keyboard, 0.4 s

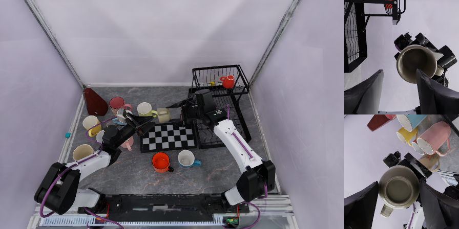R -5 703 445, -70 57 43, 19 72 -66, 61. L -97 736 427, 72 -5 70, -7 -100 1, 48. Camera 981, 0 85 53, 100 0 0

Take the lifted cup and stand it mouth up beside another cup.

R> x20 L> d17 f3 w8 e3 l3
